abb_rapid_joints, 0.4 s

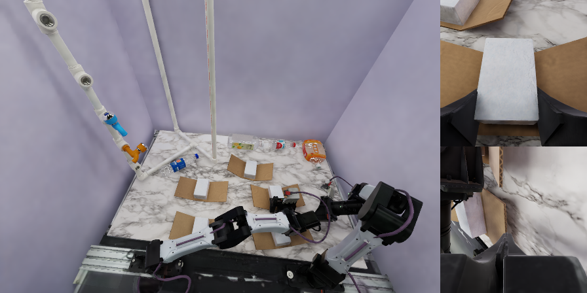R joints -37 108 60 -66 -43 -51, 221 -347 50, 18 73 -66, 15 -69 -71, 0. L joints -74 161 137 -36 -73 -59, 309 -208 31, 96 12 -24, 12 -99 -2, 61. Camera -130 58 851, 68 4 -73, 7 -100 2
T_ROB_R: MoveAbsJ [-36.9,108.2,60.3,-65.8,-43.3,-50.9], vmax, fine, tool0;
T_ROB_R: g_MoveTo 0.0;
T_ROB_L: MoveAbsJ [-73.5,160.7,136.6,-36.4,-73.5,-58.7], vmax, fine, tool0;
T_ROB_L: g_MoveTo 61.0;

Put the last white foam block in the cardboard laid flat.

T_ROB_L: MoveAbsJ [-73.6,160.7,136.0,-36.1,-73.4,-58.9], vmax, fine, tool0;
T_ROB_L: g_MoveTo 53.7;
